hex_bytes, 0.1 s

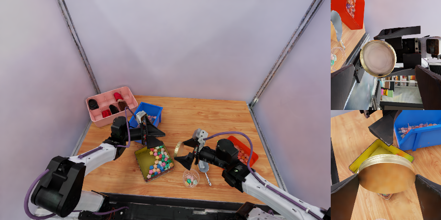R 80 633 314, -88 17 44, 46 7 89, 85. L -8 616 365, 98 8 20, 9 -99 -7, 91. Camera 849, 1 75 66, 100 -2 0

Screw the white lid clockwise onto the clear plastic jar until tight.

7877F07B77C86BF8345666ED7CD7FD8838B4921000
